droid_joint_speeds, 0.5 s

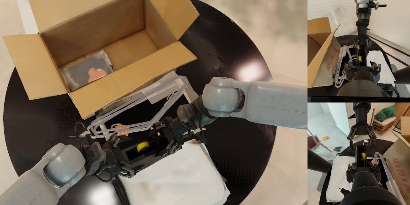R joints 28 22 -75 113 47 -25 -43, 404 -88 205, 7 61 -79, 100 -3 6, 59. L joints -43 -48 90 -108 -66 21 27, 406 -34 235, 2 -67 -75, -100 3 -5, 88. Camera 142 51 1294, 33 -18 -93, -47 -88 0

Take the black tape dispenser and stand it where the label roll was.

[0.00, 0.00, 0.00, 0.00, 0.00, -0.01, 0.00, 0.79, -0.22, 0.33, 0.01, -0.15, -0.02, 0.11, 0.14, 0.00]
